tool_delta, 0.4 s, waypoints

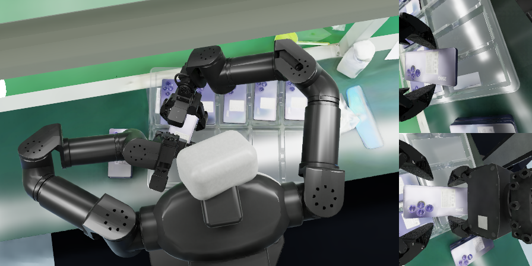R -57 1588 283, -13 91 -40, -95 0 31, 92. L -69 1610 245, 10 95 29, -95 0 32, 78. Camera 1700, 0 99 16, 100 0 0

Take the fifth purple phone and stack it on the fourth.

R502500495500500500501 L500500500500500500487
